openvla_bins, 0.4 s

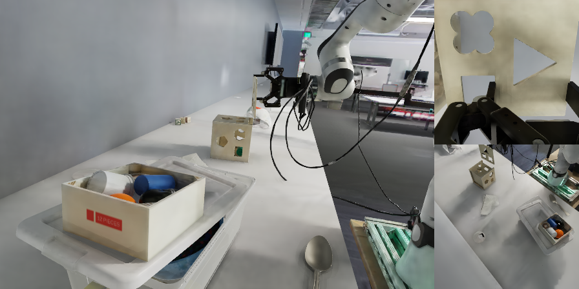R 133 -209 995, -100 -1 2, 0 -95 -32, 79. Camera 341, 7 -95 -29

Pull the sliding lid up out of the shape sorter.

119 126 121 150 98 84 112
